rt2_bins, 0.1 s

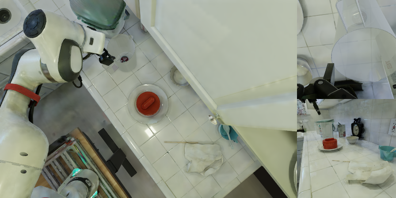R 535 371 279, 33 -5 -94, 17 99 0, 87. Camera 485 52 1015, 7 8 -99, 77 -63 0

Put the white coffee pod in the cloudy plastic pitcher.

0 127 127 128 128 128 129 1
